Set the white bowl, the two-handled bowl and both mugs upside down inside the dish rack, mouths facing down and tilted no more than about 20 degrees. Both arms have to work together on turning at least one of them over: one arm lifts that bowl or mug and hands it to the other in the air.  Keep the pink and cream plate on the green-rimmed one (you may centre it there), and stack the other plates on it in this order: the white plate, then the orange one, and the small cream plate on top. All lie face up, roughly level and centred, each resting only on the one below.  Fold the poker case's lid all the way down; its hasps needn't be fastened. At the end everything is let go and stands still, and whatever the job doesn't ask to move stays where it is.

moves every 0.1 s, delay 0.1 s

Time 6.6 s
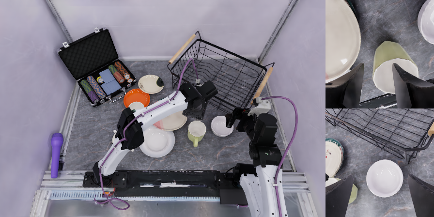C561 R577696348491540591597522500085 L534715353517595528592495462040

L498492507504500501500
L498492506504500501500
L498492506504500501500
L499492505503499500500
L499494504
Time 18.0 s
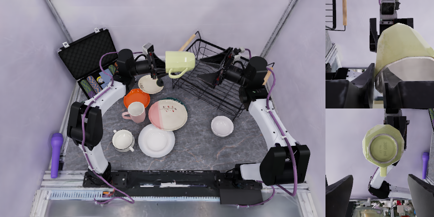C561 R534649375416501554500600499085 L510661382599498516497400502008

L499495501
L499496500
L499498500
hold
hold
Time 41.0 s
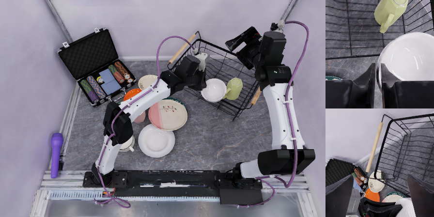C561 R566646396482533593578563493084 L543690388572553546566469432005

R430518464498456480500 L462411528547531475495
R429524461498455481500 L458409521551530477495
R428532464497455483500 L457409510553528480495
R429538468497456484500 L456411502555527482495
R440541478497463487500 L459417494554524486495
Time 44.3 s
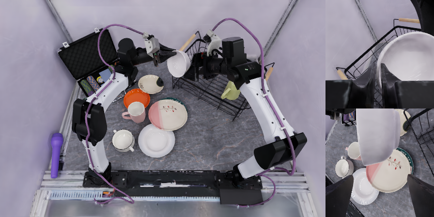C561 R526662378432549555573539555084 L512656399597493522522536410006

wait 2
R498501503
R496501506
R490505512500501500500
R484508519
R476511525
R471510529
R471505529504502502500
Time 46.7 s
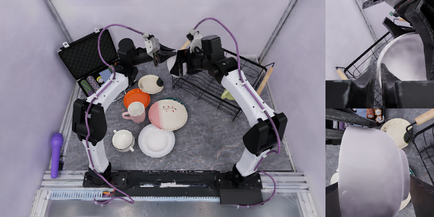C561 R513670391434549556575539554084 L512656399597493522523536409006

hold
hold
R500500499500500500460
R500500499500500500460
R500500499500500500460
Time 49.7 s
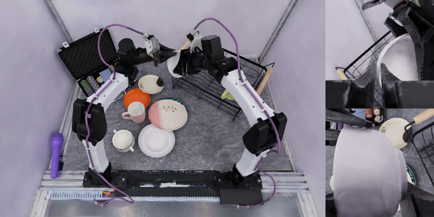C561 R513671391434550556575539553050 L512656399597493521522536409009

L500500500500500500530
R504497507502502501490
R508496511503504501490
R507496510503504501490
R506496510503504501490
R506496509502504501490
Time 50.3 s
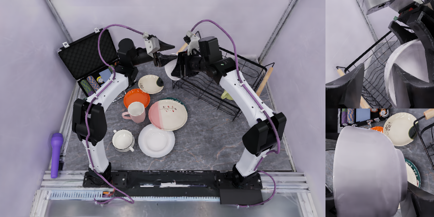C561 R511671388432551553573540556050 L512656400597493522523536410039

R505497507502503501490
R503498505 L498501498
R501499502 L495501498
R501501501 L484503495
R502503501 L473504493
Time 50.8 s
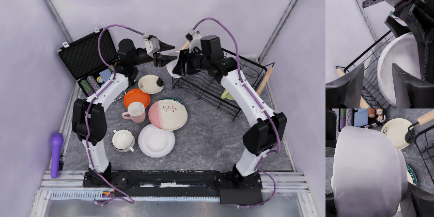C561 R512670391433549556574539555050 L511657399597494522523535409039

R510508509500502497490 L464507491505501504500
R518513518500504495490 L461507489510502506500
R531521535502509487490 L471514483516503512500
R541529550504513479490 L481525478518503517500
R550534558505516471490 L490539469515501525500
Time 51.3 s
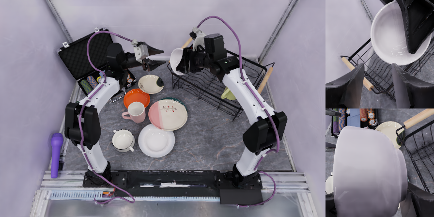C561 R518671397438549561579534552050 L499661397597498523521543412039

R558539556504518465490 L494550462511498530500
R566539549502519461490 L492562452506497535500
R572537544500519458490 L491571444502497540500
R576533536498519456490 L481578441499498544500
R579531531496519455490 L472581441496498546500
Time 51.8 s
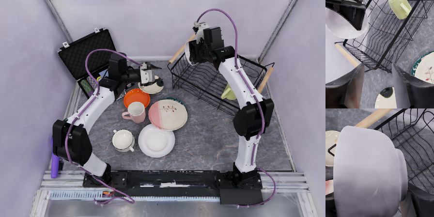C561 R539682422478560577595494532050 L496677380591531527503561421039

R581530521493518455490 L462580441495501547500
R581527515491518454490 L456577440494503548500
R581523507488518454490 L450570442494507548500
R580518502487518454490 L446564442493509547500
R577514495484517454490 L442557446493512546500
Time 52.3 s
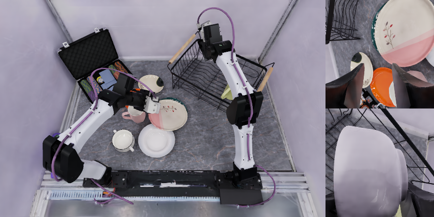C561 R564689433524561576586451513050 L484700359563574524470552420039

R576512489482518454490 L440552449492513546500
R569511485480517456490 L439547455491516545500
R563513481478516459490 L439543461491517545500
R549525479477513466490 L443542469490516541500
R537536479476510473490 L449542475489515537500
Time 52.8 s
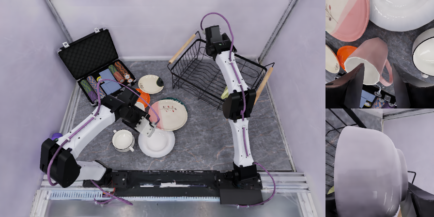C561 R586694434560552561560421509050 L465715346523597513439525425039

R524550481477507481490 L462540482489512529500
R515563485477504487490 L472535487491509521500
R509570487478503491490 L483524490493507513500
R507570489479502493490 L491515493495505508500
R507554489483502494490 L495509495496503505500
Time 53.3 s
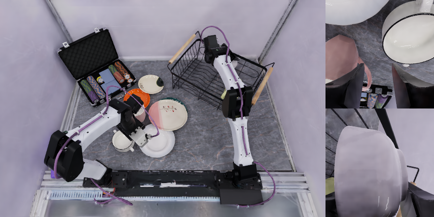C561 R590712431567555549552417522050 L455725343501600506429504430039

R507541489486502494490 L497507494496502504500
R507525488489502495490 L497507493495502504500
R506516489491502495490 L497507492495502504500
R506513488492502495490 L497507491494502503500
R506513489492502495490 L497506492495502503500
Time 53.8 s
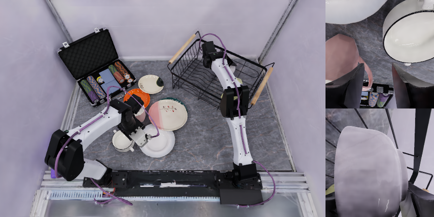C561 R591719431568557546551418526050 L456726344500600506428504431039

R506513488492502495490 L497504493496501502500
R506513488491502495490 L498503494497501502500
R506513488491501495490 L498502495
R505510489492501496490 L499501496
R505505491495501496490 L499500498
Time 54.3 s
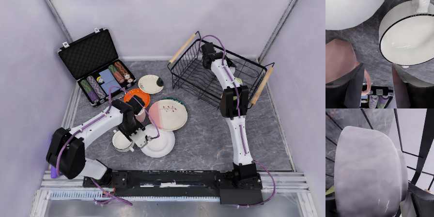C561 R591723429569558543549419530050 L455727342497600503427500432039

R503498495497501497490
R502496498
R501495500
R500494502
R499494503
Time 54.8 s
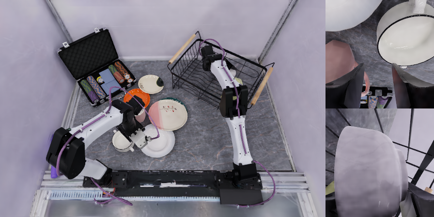C561 R592724427572558540547418534050 L455727342497600502427499432039

R499494503
R499495503
R499497502
hold
hold
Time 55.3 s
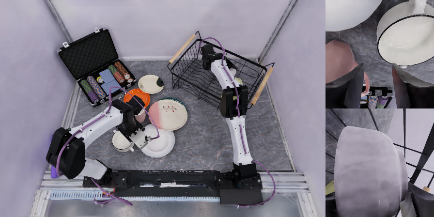C561 R592722428571557541548418531050 L455727342497600502427499432039

R500502500
R500503499
R500503499
R500503499
R500503499
R500503499
R500505500 L500503501
R500508501 L501506500
R500513502500499499490 L501514500
R500518503 L501521499
R500519503500499498490 L501527500
R500511505503500499490 L502528502
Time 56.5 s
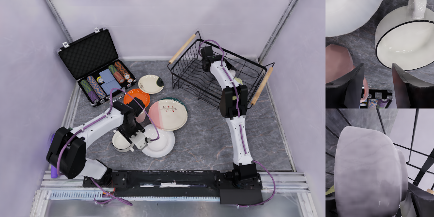C561 R592727427572557540546418535050 L455732340496600501426498432039

R499505507504500499490 L503526505
R499504505503500499490 L504524506502499498500
R500503504 L504518506502499498500
R500503503 L503513505502499498500
R500504502 L503508504
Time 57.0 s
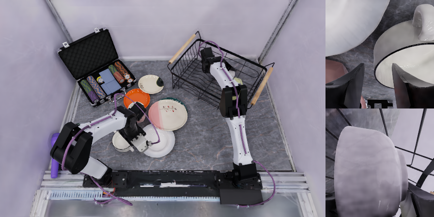C561 R592728429571556541546418532050 L455739341496600501426498432039

R500504501 L502505503
R500504501 L501504501
R500503501 L500504500
L500504500
L500504499
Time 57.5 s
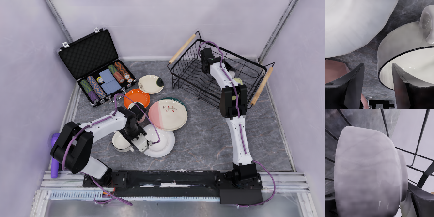C561 R592729429572556541546417532050 L455740342498600503426500432039

L500503499
L500502500
hold
hold
hold
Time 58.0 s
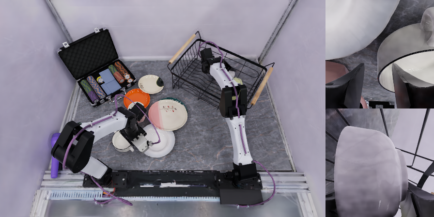C561 R592729429572555542546417532050 L455741342497600502426500432039

hold
hold
R499500500500500500536 L500500499500500500461
R499500500500500500536 L500500499500500500461
R499500500500500500534 L500500499500500500474
R498501500 L500500500500500500494
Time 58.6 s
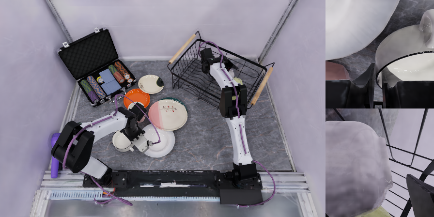C561 R593728429573554541545416531084 L455741341497600502427499432007

R498502500 L500500500500500500494
R498502501 L500500500500500500494
R498502500
R498502500
R498502500
R498502500
R497501500
R493501498 L500497500
R489500497 L500494500
R483499494 L500482500
R476497491 L500470500
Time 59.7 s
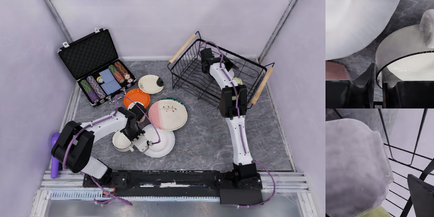C561 R592728429573555541545416531084 L455741341497600502427499432007

R470495490 L506454500502501496494
R469493489 L511440503506501493494
R470492488 L523435502511503485494
R473493485 L532437497513505479494
R476488484500502499500 L540439492514507472494
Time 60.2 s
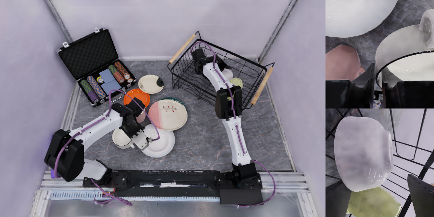C561 R580726426570556544547417531084 L460726341509599509426512434007

R479481482501503498500 L546438492515507467494
R485467485504503498500 L548433494516507463494
R491455487507503498500 L551429496517507461494
R497454486510505501500 L551422499517507459494
R501452484513507505500 L551416502517508457494
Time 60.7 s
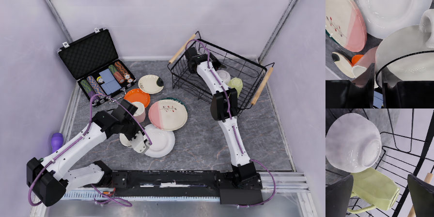C561 R573720423570555545548417528084 L473707336545587522433549444007

R502448479519510513500 L549407508517508456494
R501447473524513520500 L550397513518509454494
R498452467527515527500 L550387520520510454494
R494459467529515533500 L550376527522511454494
R490465464528514537500 L552369531526514456494
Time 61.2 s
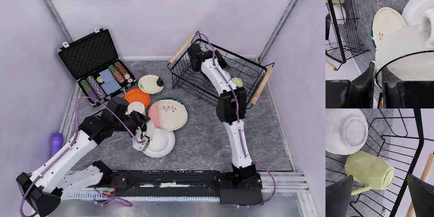C561 R573706413566559547565424504084 L486686338577559525456577453007

R488468461526514539500 L554369533527517458494
R485466458524513541500 L558373530530520461494
R484464456523512543500 L559375525533523463494
R480463451521509544500 L554384516534523466494
R477463448519507545500 L547391507535523469494
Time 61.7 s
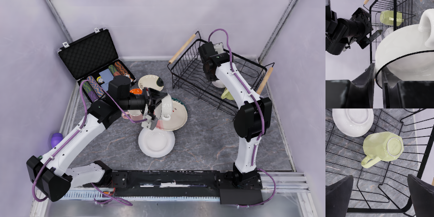C561 R570694396545570556589460479084 L507662353595526517479594471007

R471463446517504546500 L532406497531518474494
R467463446515502546500 L520418489527514479494
R463465444512499546500 L509429487522509483494
R461466443511497546500 L503437487519506485494
R458466442510495545500 L501443490517504487494
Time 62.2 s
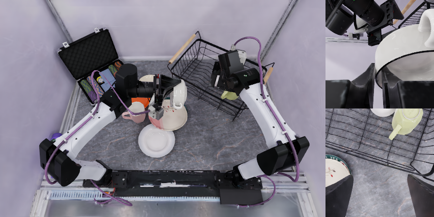C561 R563680375513573567596508473084 L515652355599512506489598486007

R457466442509493545500 L501448491516503488494
R454465443508490545500 L500450492515502489494
R451465445508487544500 L500451493515502489494
R450465447507485544500 L500454493514501490494
R448464450507483544500 L499463495512501492494
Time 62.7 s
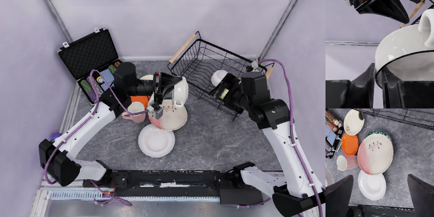C561 R551666350471558576578560484084 L516644354600505504495600493007

R447464455506482544500 L498477497508500495494
R447464460505481544500 L498488499504499497494
R447464469503482544500 L498495500
R448463475502483544500 L498497500
R451465482501484543500 L498499500
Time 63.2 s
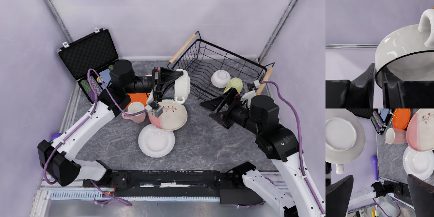C561 R535658335436531570542591498084 L516638353600500503500600500007

R455467487500486541500
R466468492501490534500
R475468494502492528500 L499502501
R486470496504495520500 L500504502
R493476497504497514500 L500505502
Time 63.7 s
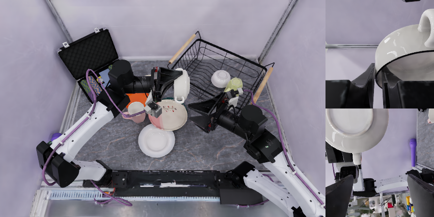C561 R523655332422511561511599496084 L516637352600500503500600501007

R496483497503498508500 L501505502
R497489496503498505500 L501505502
R497493497502498504500 L501505501
R498493497502498503500 L501505501
R498495498502498502500 L500505501
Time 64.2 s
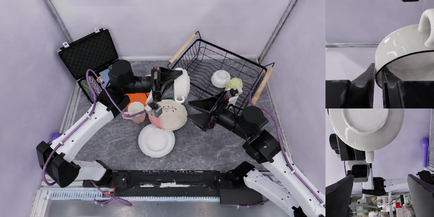C561 R522650332421503561502600498084 L515637352600500504500600501007

R498497497 L501504501
R499499498 L501504501
R499501498 L501504501
R499502499 L501504501
R499502499 L500504501
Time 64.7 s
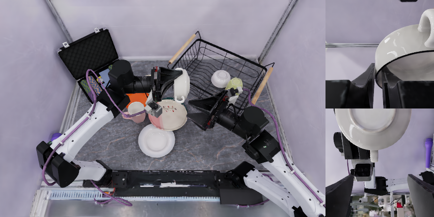C561 R522649332420501560501600500084 L515637352600500504500600501007

L500504501
L501504501
L501504501
L500503501
L500503501
L501503501
L500502500
L500502500
hold
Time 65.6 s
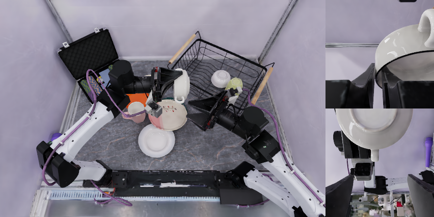C561 R522649331420501560501600500084 L516637352600500504500600500007

hold
hold
hold
R500501500500500500460
R501501500500500500460
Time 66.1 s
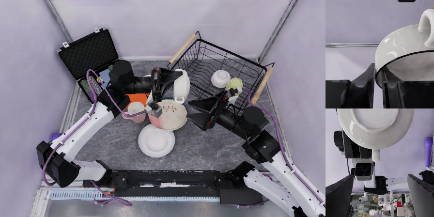C561 R522649331420501560501600500074 L516638352600501504499600500007

R501501500500500500467
R500501501500500500494
R500502501
R500502501
hold
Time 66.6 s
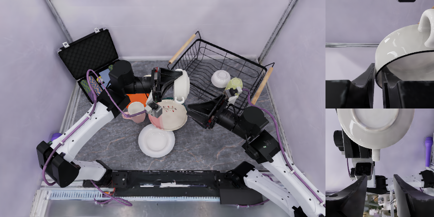C561 R522649331420501560501600499041 L516638352600501504499600500007

hold
R500499502
R499498502
R494495506500500499500
R489492508500500498500
R483490515
R480484516
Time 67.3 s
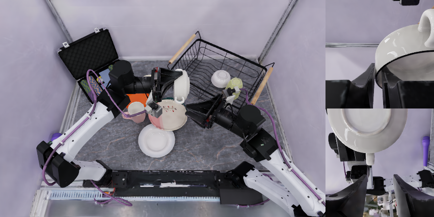C561 R520652333419505559504600497041 L516638352600501504499600500007

R481482516503502501500
R482479516505503502500
R487480516505504503500 L502500497
R492480517505506503500 L502500495500503500494
R498482515505507503500 L503499494500503500494
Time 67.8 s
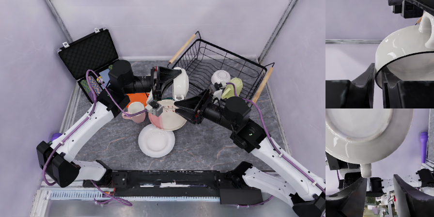C561 R510652337417508555507600495041 L515638354600501506499600500007

R501484511504506502500 L502499495
R503484507504505502500 L501498497
R502484505503503502500 L500498500
R502484504503503503500 L499498502
R502484504503503503500 L499498503
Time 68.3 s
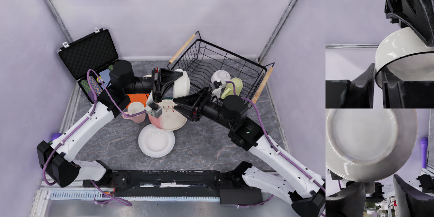C561 R510652339419508558507600496041 L516638352600501503499600499007

R502486503503502502500 L499498503
R501489502502501502500 L499498502
R500493501 L499498502
L499498502
L499498501
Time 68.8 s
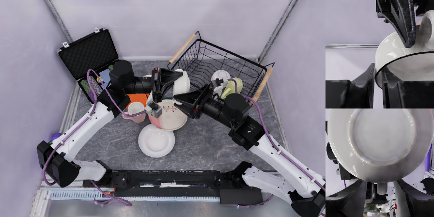C561 R511648340420505560505600498041 L516638352600501503499600499007

L499498501
L499498501
L499498501
L499498501
L499498501
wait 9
R500501500500500500460
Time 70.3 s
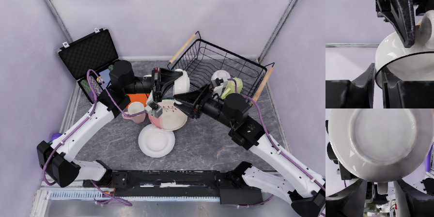C561 R511648340420505560505600498041 L516638352600501503499600499007

R500501500500500500460
R500501500500501500473
R500501499501500499487 L501502498
R500502500501500499487 L501503498
R500502500501500499487 L501503498
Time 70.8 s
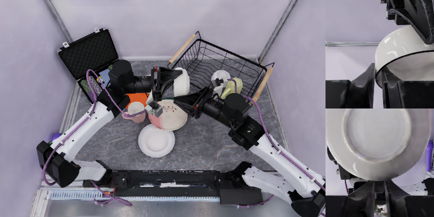C561 R511648340420504560504600498014 L515637353600500505500600501007

L501503498
L501503499
L501503499
L501503499
L501502499
L501502499
L501503499
L501502499
L501502499
L501502499
L501502499
L500502499
L500502499
L501502499
L501502499
L501502499
L500502499
L500502499
L500502499
L500502499
L500502499
L500502499
L500502499
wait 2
L500502499
hold
L500502499499501500534
L500502499499501500534
L500500500501501500528
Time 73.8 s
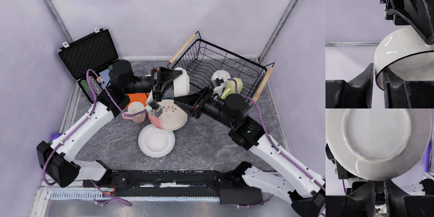C561 R511651340420508560509600499013 L516638352600501502499600497038

R500488499499500505490 L499497504504498499500
R500486499499500506490 L499495504505498498500
R500486499499500506490 L499495504505498498500
R500486499499500506490 L499495503505498498500
R500487500500500505490 L499495503505498498500
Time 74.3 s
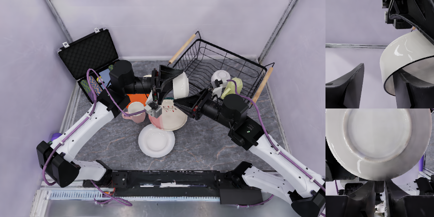C561 R511651340420509559509600498013 L516639352600502502499600497040

R500488500501500504490 L499496503504498499500
R501489500502500503490 L497498503503498499500
R501490500502500502490 L494500503
R502491500 L483502503
R503493500 L473504502
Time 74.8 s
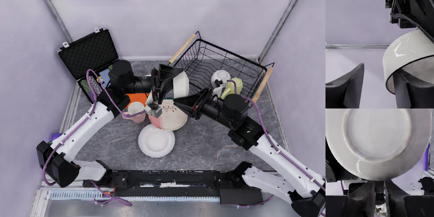C561 R511650340420507559506600497013 L515637352600500503500600501040

R508497506502502499490 L466511506494498502500
R513500512501503496490 L466518509489498504500
R516511531501508489490 L477529520479494506500
R517522547500512481490 L486540527469491508500
R514534562500513472490 L496553532459489510500
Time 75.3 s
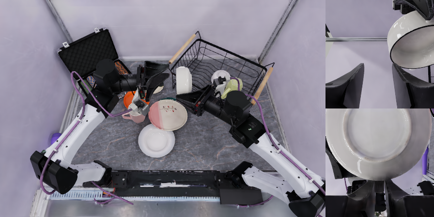C561 R514650347424510565510599496013 L504635354600499507501600499040

R513543569499514466490 L500560537453486512500
R518547573499513461490 L499563542450482513500
R525548572499512458490 L496561540451480513500
R533546570499509456490 L493560533452478513500
R540544569499507455490 L491561528452478513500
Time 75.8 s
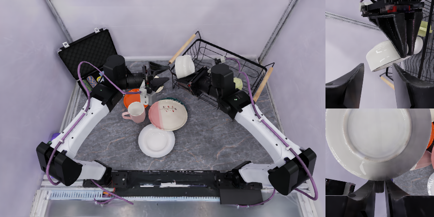C561 R516664373442537573544589489013 L505650365597514518495591459040

R546543566498504453490 L489562523453477513500
R550544563497501452490 L487564520453476514500
R554544560495497452490 L485565514454475515500
R557543557494494452490 L484563510455475515500
R560544554493491453490 L482562504456474515500
